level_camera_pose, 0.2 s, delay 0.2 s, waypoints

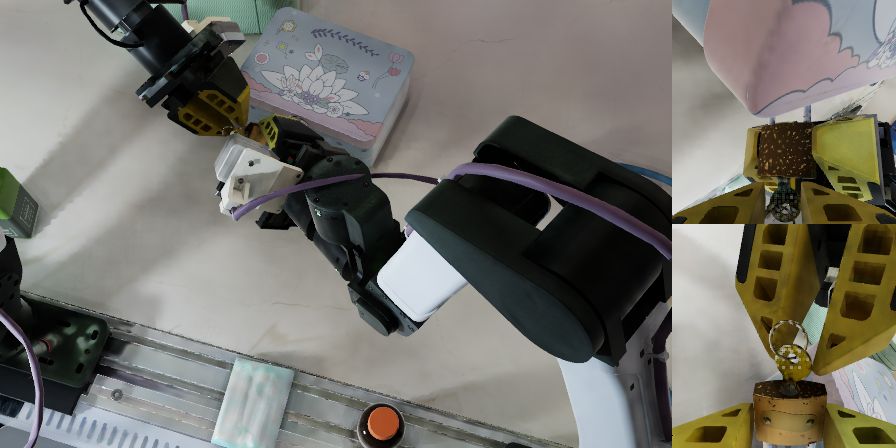R -80 632 389, -57 21 79, 50 -67 54, 29. L -106 610 398, 64 60 -48, 73 -66 16, 14. Camera 701, 0 91 42, 100 0 0
R480658347443521579550433554029 L473653349564560452573434516014

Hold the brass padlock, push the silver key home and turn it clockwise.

R481656348443518580553433552000 L474654352577548459563431536011
